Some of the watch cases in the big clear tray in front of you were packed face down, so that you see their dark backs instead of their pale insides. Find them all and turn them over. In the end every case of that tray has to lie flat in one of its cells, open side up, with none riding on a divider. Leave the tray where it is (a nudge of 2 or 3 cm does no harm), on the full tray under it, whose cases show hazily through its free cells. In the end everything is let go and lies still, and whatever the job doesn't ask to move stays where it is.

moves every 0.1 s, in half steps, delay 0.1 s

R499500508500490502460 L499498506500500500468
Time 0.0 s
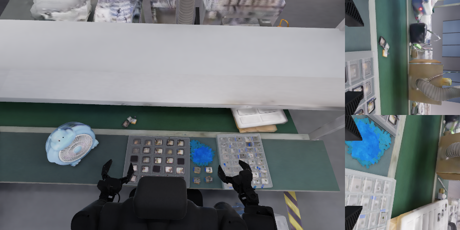C565 R576759300482561578597499523108e567707166 L431764305515529594599498484108e416711168

R495500514502482502460 L499498514500500500468
R487498529504474502460e583488529 L496494528490500501472e439506517
R471498539502468502469e600492541 L495492539482498502485e416506527
R455502538500464502484 L504484544474502504500
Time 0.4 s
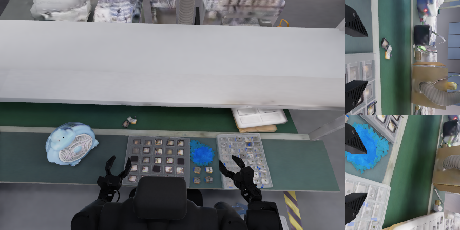C565 R573759304470559575593501537068e576707170 L430765309514535593599497486078e411712170

R443498541502464504492 L502486544468500505500
R464498527502480502500 L501476532484500505500e453532538
R462496523504480502500 L501478534486500505500e453554558
R442498527502470504500 L501496536470500505500
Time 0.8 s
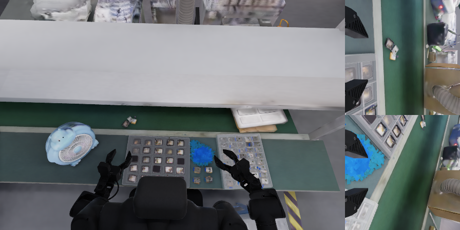C565 R565759310454557568584501555056e590709179 L431764315513553584599496487076e400720179

R460498520502478502500 L499478536486500505500
R460498520502478502500 L500474542487498507500e503608626
R442500523502470504500 L507490539470498505500e527640710
R457498518502480502500 L496478543485500507500e513596666
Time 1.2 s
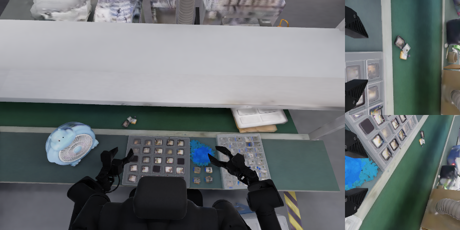C565 R555759314442556559572502569056e598711188 L433765319511568572599495489076e397736198

R457498516502480502500 L509480537480502506500e450536661
R441498519502470504500 L521492530472498506500e389474650
R459496518502478502500 L515510513474498504500e400458599
R459498516502480502500 L517524490468500505500e411446586
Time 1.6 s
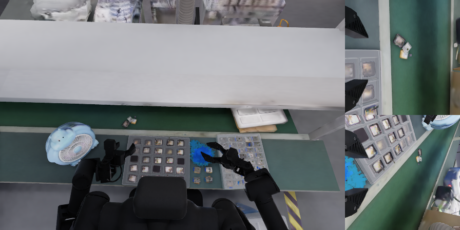C565 R545758318431554549559502581056e606712200 L435762324509577563600496491076e389744224

R439498517502470504500 L526526480464500505500
R457498514502478502500 L519516488478500504500
R459498516502480502500 L517516486478500504500e445436559
R441498517502472504500 L518520474468498505500e423398585
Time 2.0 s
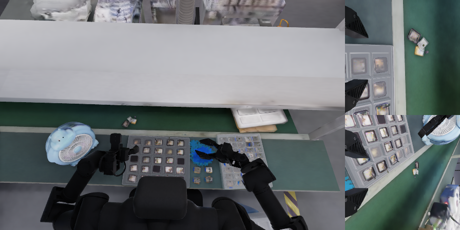C565 R535758320423552538546502589056e611712212 L439766321506589546600497492076e377735239

R459498514502478502500 L507514483480500506500
R463498513502480500500 L509514485482500504500
R455498512502478502500 L512516481476498502500e483452556
R457496514502478502500 L507514485478498504500e485448558
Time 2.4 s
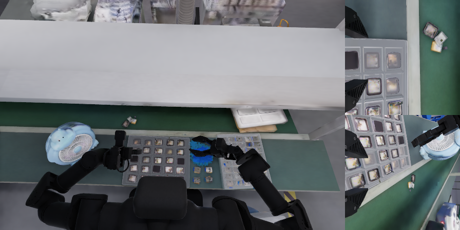C565 R526758322417550525530502595056e614712225 L442770316504596529600497494076e368721251

R477498510502488502500 L503508494490500503500
R481496510504490502500 L503508494490500503500
R478498506502486502500 L505508492484498501500
R477496508502486502500 L502508496484498503500e499470536
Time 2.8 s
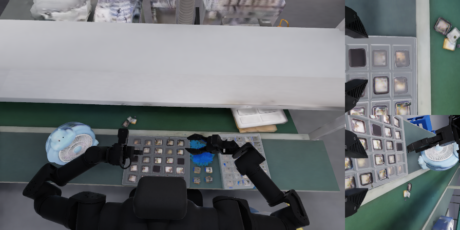C565 R520758324414549517520501598056e614714233 L444772314503598518600498494076e366715259

R481496510502488502500 L498506498488498503500
R485496507500492502500 L500504498492500503500
R489496507500494502500 L500504498494500503500
R492498505 L500502498
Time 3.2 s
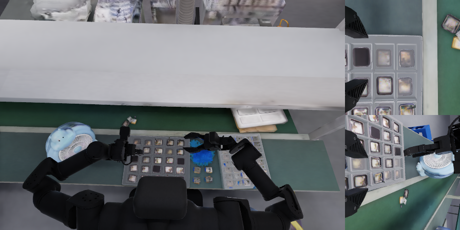C565 R517758325413548510512501599056e612717238 L444773313501599510600499495076e366711264

R492500505502494500500 L500504498492498501500
R490500503502488500500 L500504496488498501500e502480524
R488498505502488502500 L498504500488498503500
R491496507500492502500 L498502500490498503500
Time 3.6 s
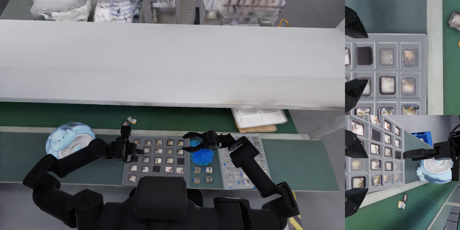C565 R515758325412548505506500600056e610719241 L445774311501600503600500495076e367709267

R496498502
hold
hold
hold
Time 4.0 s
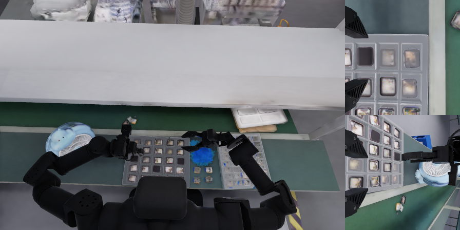C565 R514757325412547503503500600056e609720243 L444774311500600500600500496076e367708269

L500508498500500500475
L497516492500498500475
L497528484498498500481
L494534480498498500493e489484491
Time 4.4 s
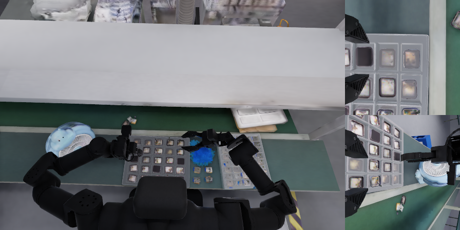C565 R514758325412547503503500600056e609720243 L444776311500600501600500497056e367708269

L494538480e489484493
L493536485
L497530490
L497526494
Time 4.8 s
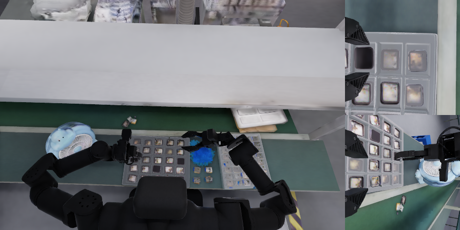C565 R514758325412547503503500600056e609720243 L443783308500600500600500498052e366707268

L500520498
L502516496
L500516496500500498495e498490504
L499516494498500498495e499488506
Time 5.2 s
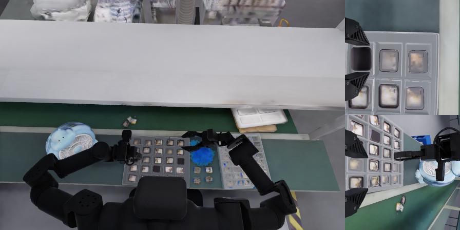C565 R514758325412547503503500600056e609720243 L443786309500600501600500498050e366707267

L499514492498500500490
L499512492498500502492
R500498500501500506500 L499504490496500500493
R502496500501500510500 L499496490496500500494
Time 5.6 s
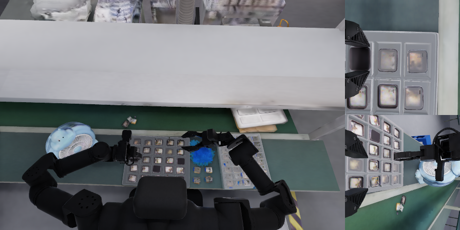C565 R514757325412547503503500600056e609721243 L443786309500600501600500498045e366706268

R506490499501500512500 L503474492497500490494
R510484499501500516500 L510454497498502480504
R510480497499500516500 L513442509502500472500
R508478495499502516500 L519444510501500466500
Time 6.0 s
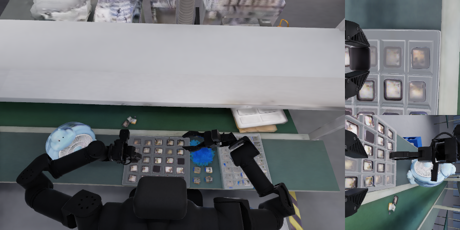C565 R515755325407538502502500600056e608722241 L445780307510599499599489497045e363702265

R504474496501502516500 L519448510501500464500
R501476494499500516500 L521450512501498464500
R499476492500500518500 L525454512501498466500
R497474494500500518500 L529456511501500464500
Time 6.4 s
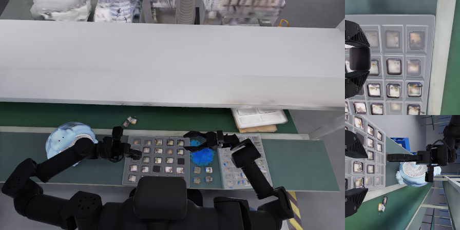C565 R516749324404526502502500600056e607724238 L451770309537593499593463498045e359695259

R495476492499500516500 L531458511499500464500
R493474495501502516500 L531460513499498466500
R491476493501502516500 L535462511499500464500
R489478491499500516500 L535466511499500464500
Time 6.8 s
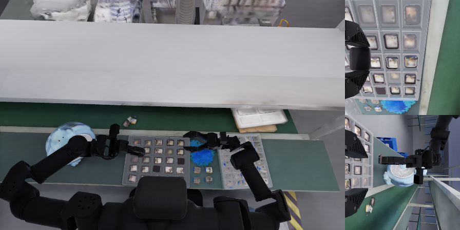C565 R514744322401515503503500600056e605727236 L459760311561579498579439498045e358693257

R487478491500500518500 L537468513499498464500
R485480493502500518500 L541468510499500464500
R483482493501500516500 L543470508497500464500
R481482494499500516500 L543470510497500464500
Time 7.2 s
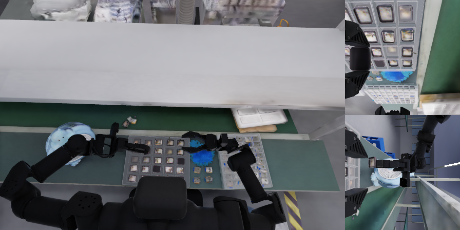C565 R512740321400503503503499600056e601731234 L467753313580560498560420498045e359694258

R479484494500500518500 L545474508499500464500
R477486494500500518500 L545476508499500464500
R475488494500500518500 L547476508497500464500
R475488494501500516500 L547476510497500464500
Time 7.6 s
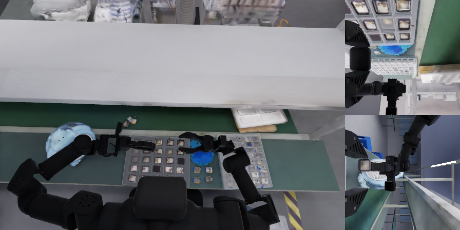C565 R507737319400490503503500600056e596736233 L477746315593536498536407498045e361700261

R476492496501500516500 L547478510497500462500
R476492498499500516500 L545482510497500464500
R484496499499500510500 L526492504498500480500
R484496499501500512500 L522492504498500478500
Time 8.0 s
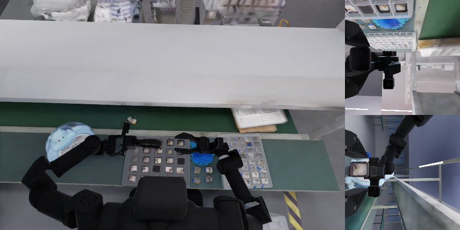C565 R503735318402480503503500600056e590740232 L486741317599512497512401500045e366709265

R482496500501500514500 L527486506499500470500
R484498499499500510500 L522496502498500478500e522540504
R484498501501500508500 L514498503498500478500e522542500
R482498502501500508500 L514492505500500472500
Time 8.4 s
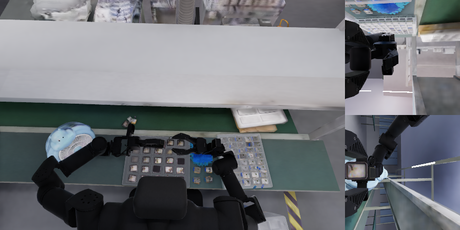C565 R499735318404473502502500600056e585744232 L491739318600494497494400500045e370716267

R482500500501500506500 L514496501498500478500
R486500501 L506498501497498486500
R488500501 L502500502499498490500
R490500501 L502500500499500490500
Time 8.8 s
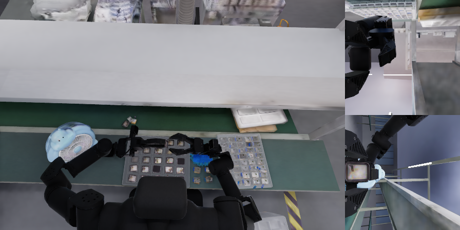C565 R496735318405470502502500600056e582745233 L493738318598480497480402500045e374722268

R490500501 L502500500499500490500
R492500503 L502502500499500492500
R492500503
R492500503
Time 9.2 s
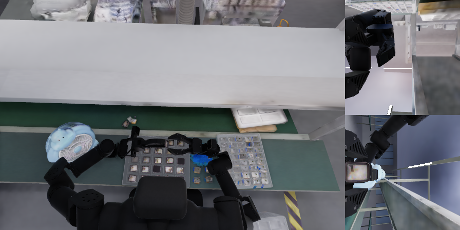C565 R494736318405469502502500600056e581746233 L494738318597474497474403501045e376724268

R494500501
hold
hold
hold
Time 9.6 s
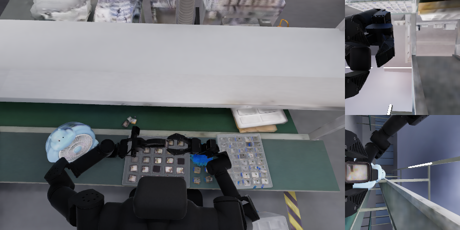C565 R493736318405469502502500600056e580746233 L494738318597474497474403501045e376724268

R500500502500500500475
R500500502500500500475
R500498500500500500481
R500498502500502500493
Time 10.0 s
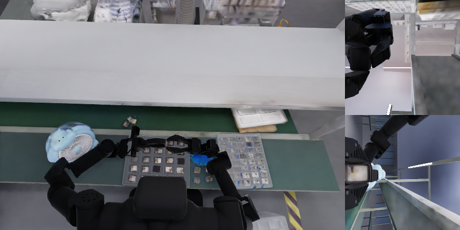C565 R493736318405470502502500600039e580746233 L493738319597474498474403501045e376724268

R500500502500502500493 L502500496500502500516
R500500500500500500493 L500500496500502500516
R502504500499500494490 L490502499501500510513
R502508498501500486490 L480504504502500520505
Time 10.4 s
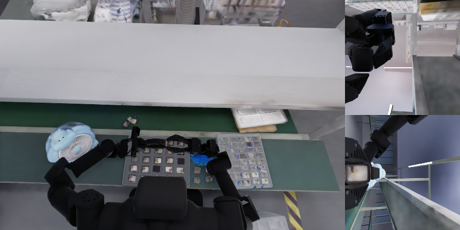C565 R493736319405470503503500600039e581746233 L493739318597475497475403501058e375723268

R495516494500500478490 L454508504502500528500
R489522493500500476490 L436512502503500534500
R493516493501498484490 L454508502502498522500
R483518491499498484490 L458504500502500520500
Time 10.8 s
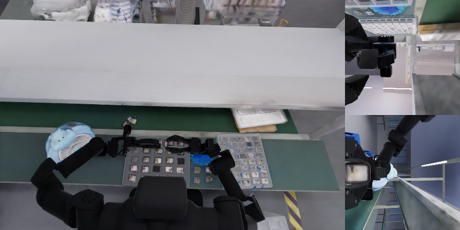C565 R492739318401483503503499600039e586743233 L484742318600495497495400500060e368714265

R469528491498500476490 L444514497501502530500
R477516490501498484490 L452508506502500522500
R473516488501498484490 L456504502504500522500
R459528488500500476490 L441514495503500532500
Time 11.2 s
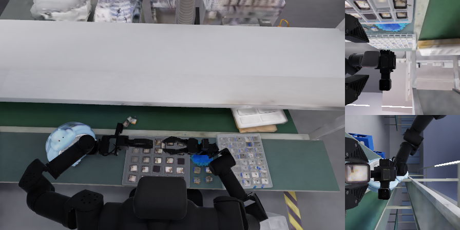C565 R487743317400496504504500600039e588742234 L475744318599512496512401500060e363706262

R471516487501498484490 L454506504502498522500
R471514489501498486490 L458504502502500520491
R459528490498498478490 L442514497503500530491
R469514489501498484490 L452506504504498522493
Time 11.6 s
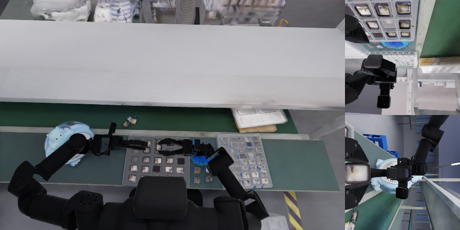C565 R480748316401510504504500600039e589741236 L465748316595531496531405500057e360699259

R469512491501498484490 L456506502502500522500
R459526490500500476490 L441516495501500532500
R469512489501498486490 L452506504504498522500
R467510487501498486490 L456506502504500520500
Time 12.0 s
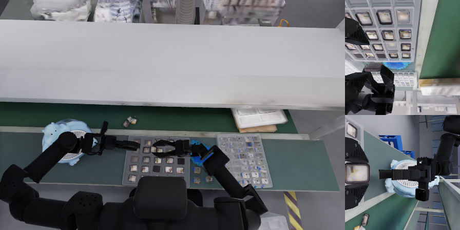C565 R473753314403523504504500600039e589741240 L454750316588548497548412499052e358693255

R459524490498500478490 L441518495503502530500
R465508489501496486490 L456508504502500522500
R465508491501498486490 L456508504502498522500
R459524492500500478490 L440520497503500532500
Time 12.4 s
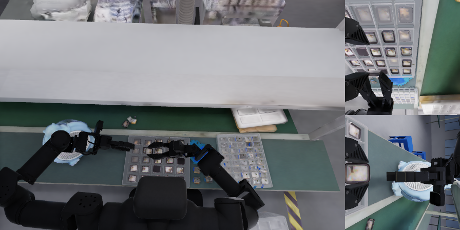C565 R467757313406535503504501600039e586742245 L445754315578563497563422498052e357689253

R465510489501498486490 L456510500502500522500
R465510491501498486490 L462510499502500520500
R459524492500498478490 L444522497501500532500
R446522485500496476490 L442522497503500536500
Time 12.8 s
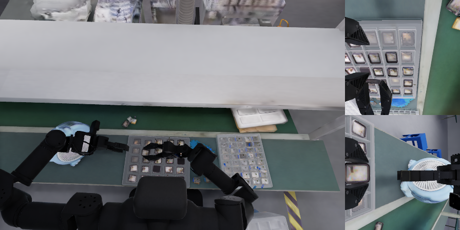C565 R460762312412548503504501600039e580743252 L434758314564577497577436497052e356686251

R445522487502498474490 L450522498503500536500
R447524487502498474490 L460524498503500536500
R447524487500498476490 L468524499503500536500
R467516493501498486490 L484512497502500520500
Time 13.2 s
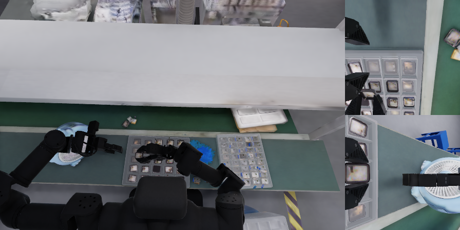C565 R450768309423564503504501600039e568744264 L423764314540592498592460496052e356685250

R473516494501498486490 L496510498501500516500
R478526498500500482490 L492514501500500522500
R469520493501498484490 L500514496500502520500
R484514497499500492490 L500508500501500510500
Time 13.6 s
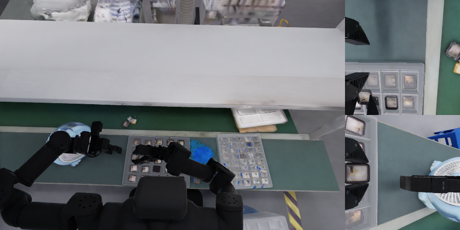C565 R445772308431572502504500600039e559743271 L421767313525597499597475496052e356686251

R488512499499500492490 L502506500501500510500
R492518499499500488490 L500508500501500516500
R490514497501500488490 L508506497499502514500
R492512501501500490490 L506506497499500510500
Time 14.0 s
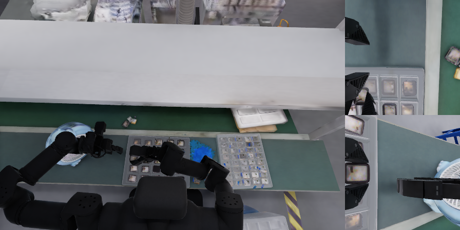C565 R442775308436577502504500600039e553741274 L420768313515599500599485496052e357688253

R492510499499500492490e488486521 L504504500501500508500
R496510500499500494490e492486521 L502502500501500508500
R500510502501500492490 L504504500501500510500
R500512500501500488490 L504504500501500514500
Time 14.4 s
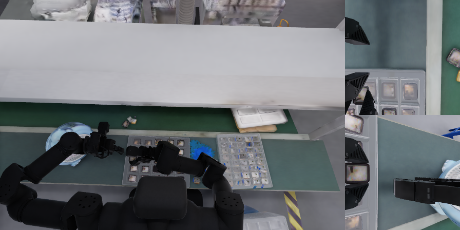C565 R441777307440580502504500600039e549739278 L421770313507600500600493496052e358691255

R496510498499500488490 L504502500501500514500e507528515
R498504502 L506500499501500506500e505522508
L506500499
hold
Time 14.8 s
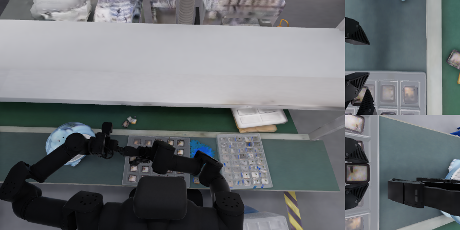C565 R441778307445584502504500600039e546738280 L421770313500600500600500496052e359694257

hold
hold
R504516504
R507530507
R508530505
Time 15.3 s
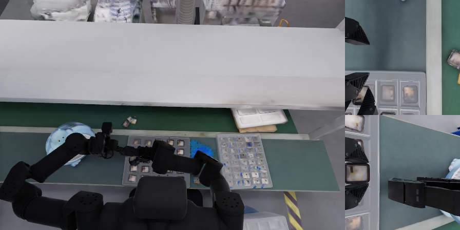C565 R441780308445584502504500600039e546738280 L421770313500600500600500496052e359695257

R506522501
R502510500500500500514
R504508502500500500506
R512494503 L508500499
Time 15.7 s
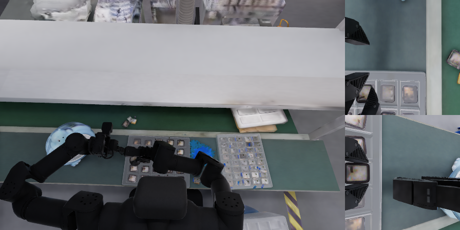C565 R441782308445583502504500600042e548738280 L421770313500600500600500496052e359695257

R524480502e516486519 L518502498
R543468508500502500500e542484518 L538502495
R558460517503502506500 L547504492
R566466518503502506500 L551504489
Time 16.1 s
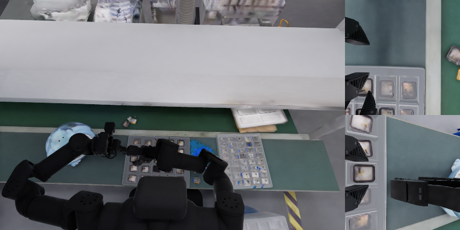C565 R447778309445583502504501600044e553736281 L426770313500600500600500497052e360697259

R565472512501500508512 L557504491e517516533
R567474512501500510512 L566504492e522518540
R571480514501500510509 L564502492
R569482512501500510500 L566502492
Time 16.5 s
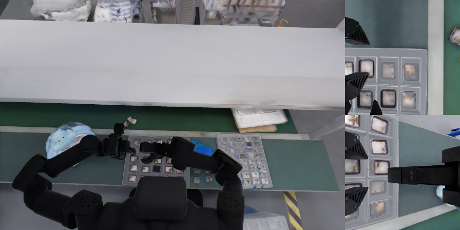C565 R460772311440580502504500600053e568734279 L438771312500600500600500497052e364702266

R573484512501500510500 L566502492
R571486510501502510500e589470466 L566504492e529500552
R573488512501502508500e587466460 L564504492e531492556
R575486513501500508500 L566502492
